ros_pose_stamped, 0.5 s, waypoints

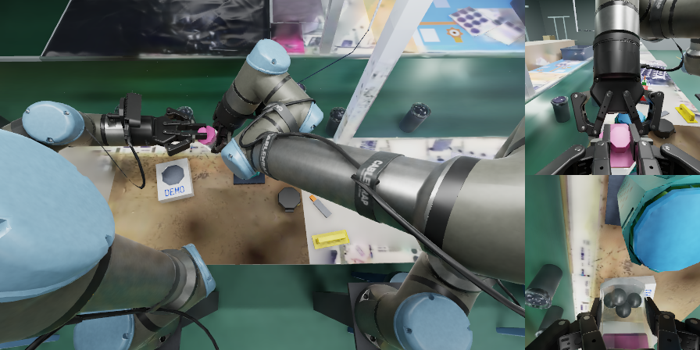R 447 148 154, -8 49 -87, -99 -17 0, 53. L 443 170 213, 16 -95 -26, -99 -16 0, 25. Camera 72 7 749, 41 1 -91, 0 -100 -1
right_pose: {position: {x: 0.4469, y: 0.1481, z: 0.1544}, orientation: {x: -0.740, y: 0.622, z: 0.197, w: 0.167}}
right_gripper: {position: 0.0533}
left_pose: {position: {x: 0.4427, y: 0.1700, z: 0.2128}, orientation: {x: 0.604, y: -0.513, z: 0.465, w: 0.394}}
left_gripper: {position: 0.0247}

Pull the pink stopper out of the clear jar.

right_pose: {position: {x: 0.4467, y: 0.1484, z: 0.1548}, orientation: {x: -0.739, y: 0.622, z: 0.196, w: 0.167}}
right_gripper: {position: 0.0129}
left_pose: {position: {x: 0.4382, y: 0.1974, z: 0.2428}, orientation: {x: 0.604, y: -0.528, z: 0.450, w: 0.393}}
left_gripper: {position: 0.0000}
